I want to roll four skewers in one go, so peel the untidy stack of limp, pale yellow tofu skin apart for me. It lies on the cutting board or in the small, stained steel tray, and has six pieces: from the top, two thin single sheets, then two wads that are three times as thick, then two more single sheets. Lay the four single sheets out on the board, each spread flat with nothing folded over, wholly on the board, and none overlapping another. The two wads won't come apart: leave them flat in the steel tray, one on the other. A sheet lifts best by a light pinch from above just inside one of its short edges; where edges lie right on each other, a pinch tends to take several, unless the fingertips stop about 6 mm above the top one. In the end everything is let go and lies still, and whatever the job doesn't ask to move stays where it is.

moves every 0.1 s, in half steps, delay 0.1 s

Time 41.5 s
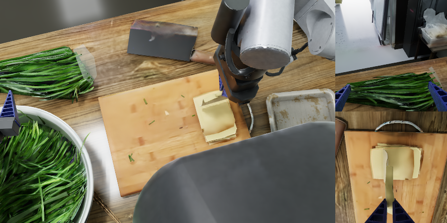C575 R534681308500600500531500405009e600615293 L412667304498529596600496503104e420632173

hold
hold
hold
hold
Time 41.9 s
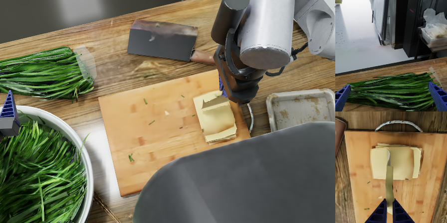C575 R534681308500600500531500405009e600615293 L412667304498529596600496503104e420632173

hold
hold
hold
hold
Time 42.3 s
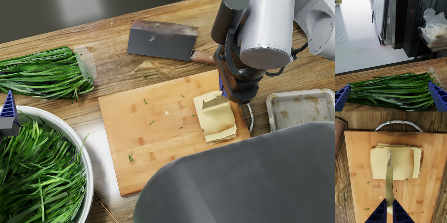C575 R534681308500600500531500405009e600615293 L412667304498529596600496503104e420632173

hold
hold
hold
hold
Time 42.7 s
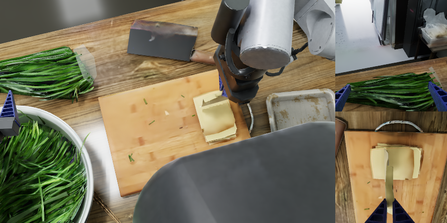C575 R534681308500600500531500405009e600615293 L412667304498529596600496503104e420632173

hold
hold
hold
hold
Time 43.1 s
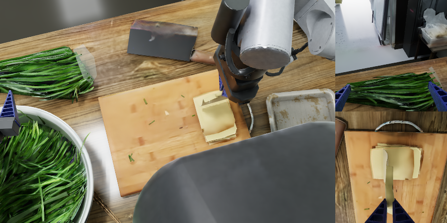C575 R534681308500600500531500405009e600615293 L412667304498529596600496503104e420632173

hold
hold
hold
hold
